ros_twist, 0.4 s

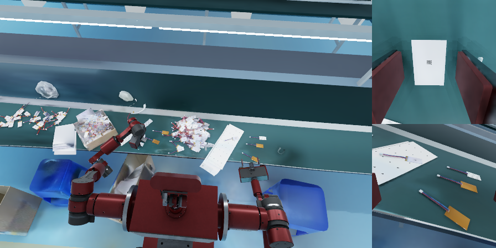R 390 -421 121, 94 0 -35, 10 -95 29, 92. L 502 326 22, 0 1 -100, -98 21 0, 41. Camera -136 -41 1335, 53 3 -84, 8 -100 1

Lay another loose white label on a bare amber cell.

right_twist: {linear: {x: 0.000, y: 0.000, z: 0.000}, angular: {x: 0.00, y: 0.00, z: 0.00}}
right_gripper: {position: 0.092}
left_twist: {linear: {x: 0.003, y: -0.001, z: -0.025}, angular: {x: 0.00, y: 0.00, z: -0.02}}
left_gripper: {position: 0.037}
